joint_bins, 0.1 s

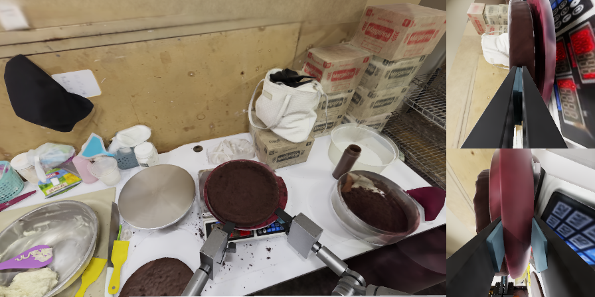R joints 110 -76 13 46 51 44 -102, 465 -197 111, 78 62 -8, -5 -6 -100, 25. L joints -84 -105 143 -46 141 43 -46, 405 -14 148, 87 -48 -10, -9 4 -100, 0. Torso joints 166. Base. Camera 73 3 837, 72 0 -70, 0 -100 -1

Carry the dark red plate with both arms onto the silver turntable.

128 128 128 128 128 128 128 44 127 128 128 129 128 128 128 0 128 128 128 128
